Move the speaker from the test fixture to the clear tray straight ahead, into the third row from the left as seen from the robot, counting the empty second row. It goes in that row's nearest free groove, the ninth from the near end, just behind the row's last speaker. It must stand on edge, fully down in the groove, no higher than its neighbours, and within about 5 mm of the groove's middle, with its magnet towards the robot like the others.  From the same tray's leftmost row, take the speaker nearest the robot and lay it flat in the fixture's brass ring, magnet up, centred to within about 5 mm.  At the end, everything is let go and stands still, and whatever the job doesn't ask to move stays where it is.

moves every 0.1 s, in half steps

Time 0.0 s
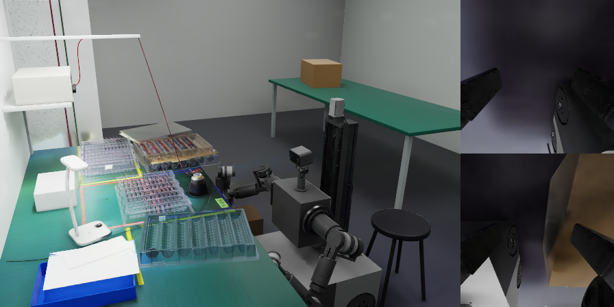C520 R488802793500600502464498593086e495775835 L546827595503600502462499593086e592796594 E500510

L509504495501498498500e506500496
L534512475503494493500e522500483
L564524452508490484500e545500468
L594528432513486479500e566496453
L620524420515482478500e587490444
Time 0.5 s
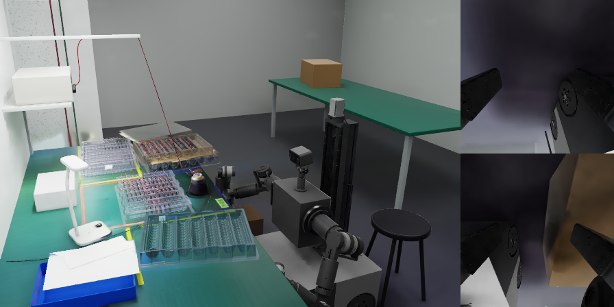C520 R487802794500600502464498593086e495775836 L561832585514598512455496589086e603795587 E500510

L635514414517478479500e601480439
L642494412518474481500e610466438
L642470412517472490500e614448440
L633444415514474497500e614432446
L613418420510478506500e605416451
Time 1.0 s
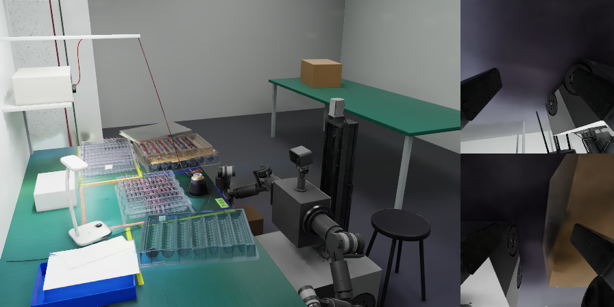C520 R487802794500600502464498593086e495775835 L596825563517593532436486576086e631784572 E500510

L590394426505484515500e593404459
L564376435499490519500e577396468
L540366449495496524500e561392477
L517362464490504526500e545394484
L498366478489510523500e528402490
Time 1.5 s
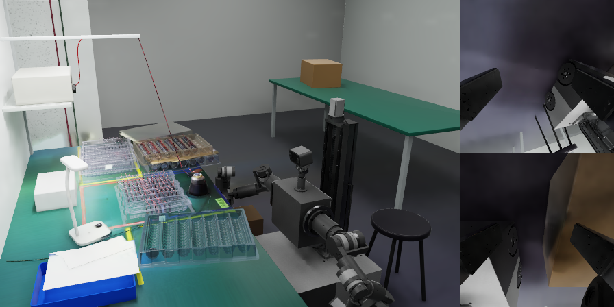C520 R487802793500600502464498593086e495775835 L607792550494595530438473574086e649758565 E500510

L487380490489514522500e514414493
L483400500490514520500e507430499
L485426505492512514500e503448499
L491458505495508507500e500470500
L499484502e498486499
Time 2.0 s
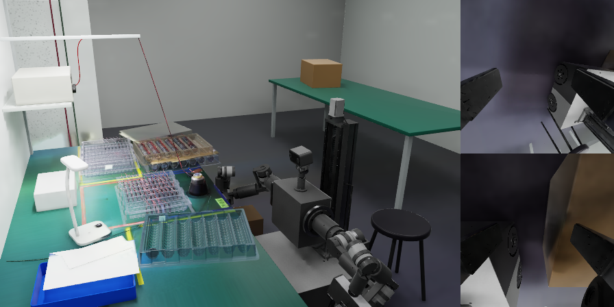C520 R487802793500600502464498593086e495775835 L603773550483595526450469581086e651744565 E500510

L503496499
hold
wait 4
L497492497e498492499
L486470486496498505500e496472500
L474436474492494514500e495450502
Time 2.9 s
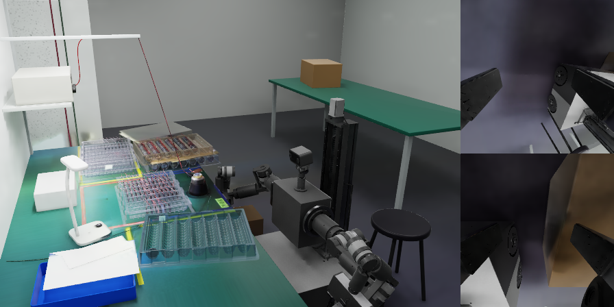C520 R487802793500600502464498593086e495775835 L601768548480595523450470581086e650738565 E500510

L465404464489492522500e493426506
L462376455485490526500e496404516
L468348451480484533500e502392527
L481324450476480538500e509388542
L501306453472478543500e516386556
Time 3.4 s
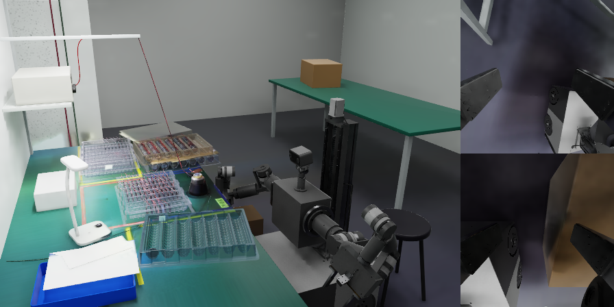C520 R487802793500600502464498593086e495775835 L594730535451587503449468580086e651714572 E500510

L523294459467474545500e526392571
L547294469465472544500e531404579
L568302482465470544500e531418583
L579322495467472541500e533436580
L582352505472476534500e525450572
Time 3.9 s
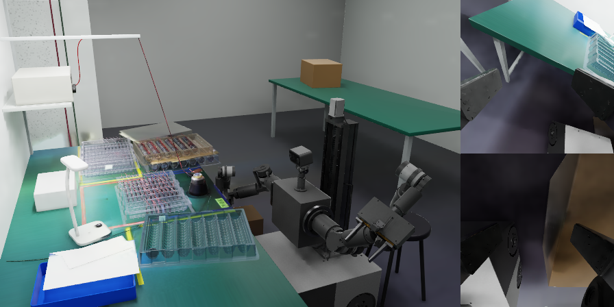C520 R487802793500600502464498593086e495775835 L608680529426557465441470575086e658692591 E500510

L570390508479482526500e517464556
L545434507487490516500e509478536
L518476503495496507500e503492514
L504496501
hold
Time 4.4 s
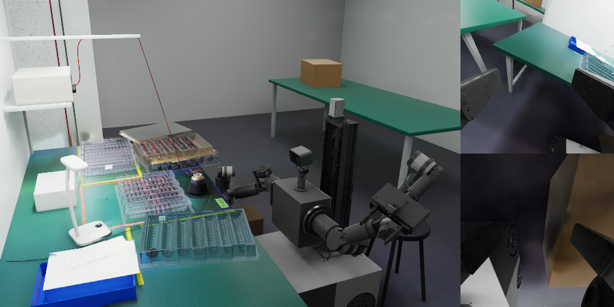C520 R487802793500600502464498593086e495775835 L616668530424546455439470574086e660688598 E500510

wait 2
B501500494
B501500489
B502500484
B502500481
B503500480
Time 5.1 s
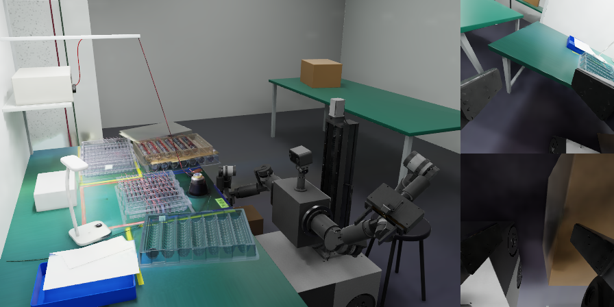C520 R489802796500600502466498594086e497775838 L611668530422546457441470575086e657688596 E500510

B503501479
B503501479
B503501479
B503501479
B503501479
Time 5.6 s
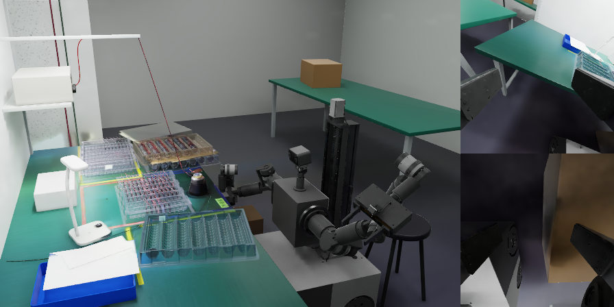C520 R492802802500600502471498596086e502775843 L600668530420546461445470578086e649688594 E500510

B503501479
B503501479
B504501479
B504501479
B503502479
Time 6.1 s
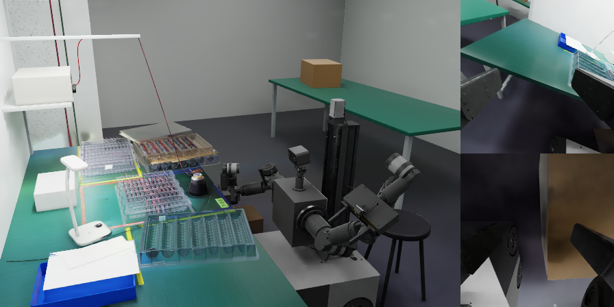C520 R495802808500600502476498597086e508775848 L589668531418546465449470581086e642688592 E500510

B503502480
B503502480
B503501480
B503501479
B503501479
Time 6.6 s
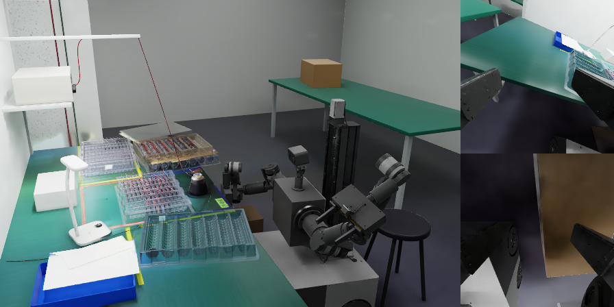C520 R498802813500600502481498598086e513775853 L579668532417546470453470583086e634688590 E500510

B503501479
B503501479
B503501479
B503501479
B503501479
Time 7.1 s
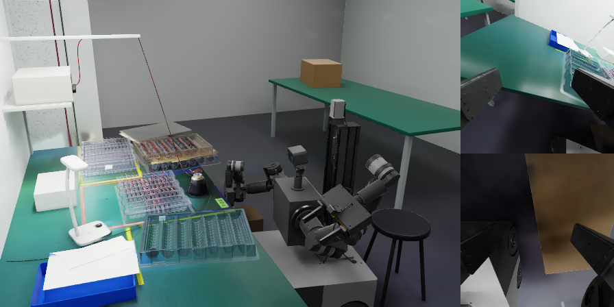C520 R502802818500600502486498599086e519775857 L568668533415546474457470585086e626688589 E500510

B503501479
B503501480
B503501480
B503501479
B503501479
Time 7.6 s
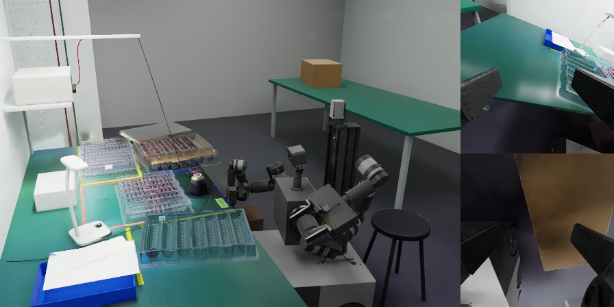C520 R506802823500600502491498600086e525775861 L558668535414546478462470587086e619688588 E500510

B503501479
B503501479
B503501479
B503501479
B503501479
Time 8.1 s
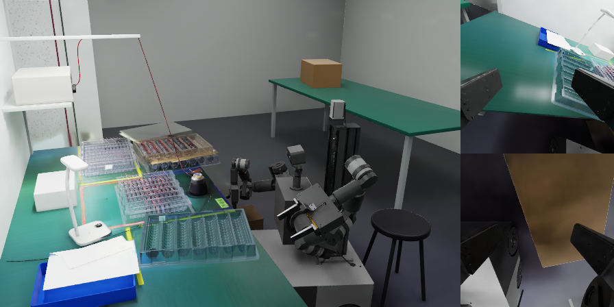C520 R510802828501600502496498600086e531775865 L547668538413546482466470589086e611688587 E500510

B503501479
B503501479
B503501480
B503501480
B503501479
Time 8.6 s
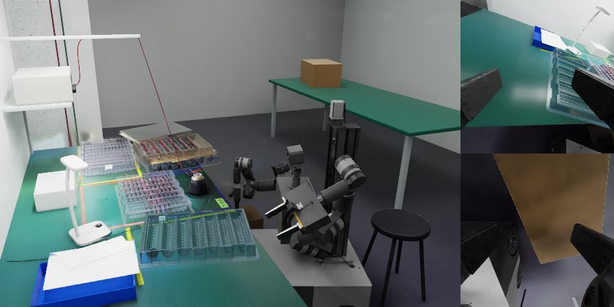C520 R515802832501600502501498600086e537775869 L537668541412546487471470591086e603688587 E500510

B503501479
B504501479
B504501479
B504501479
B503501479
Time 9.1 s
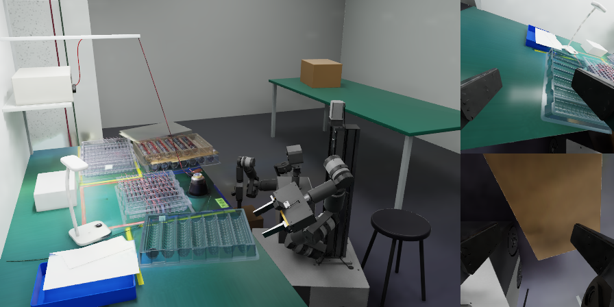C520 R519802837501600502506498600086e543775872 L527668544412546491475470592086e595688587 E500510

B503501479
B503500479
B503500479
B503500485
B502500491
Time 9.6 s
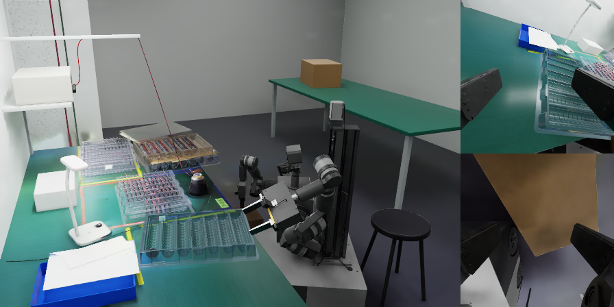C520 R524802841501600502511498599086e550775874 L517668548412546496480470593086e588688587 E500510

hold
hold
hold
hold
hold
R471474475499494510460 L500470500500500500460
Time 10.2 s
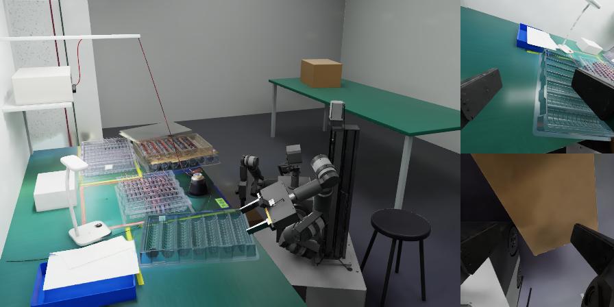C520 R524802840500600502511498599075e550774874 L516667548411546496481470593075e586687588 E500510

R442448448498486520460 L500442500500500500460
R431434439498482522468 L496428504498496502460
R460460466499490512482e493450491 L500454500500500498460
R462460466500492514493e495452490 L500454500502502496475
R452442447498486520500 L500440502500498502491
